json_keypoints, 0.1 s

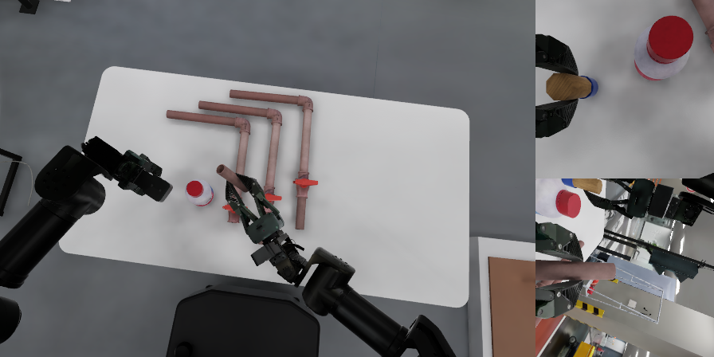R 509 61 179, 75 67 3, 62 -71 33, 25. L 491 305 66, -1 -2 -100, -91 42 0, 32. Camera 358 -42 964, 20 3 -98, 14 -99 0
{"right": {"points": [419.9, -18.6, 175.1, 495.3, 77.4, 171.0, 523.5, 45.2, 186.1]}, "left": {"points": [492.4, 307.2, 185.6, 468.0, 315.8, 65.5, 515.0, 293.9, 65.6]}}

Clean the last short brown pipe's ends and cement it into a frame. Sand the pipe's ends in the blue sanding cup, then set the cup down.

{"right": {"points": [419.8, -18.6, 175.0, 503.1, 68.4, 175.1, 515.5, 54.2, 181.7]}, "left": {"points": [492.4, 307.4, 185.6, 456.3, 321.2, 65.5, 526.7, 288.4, 65.7]}}
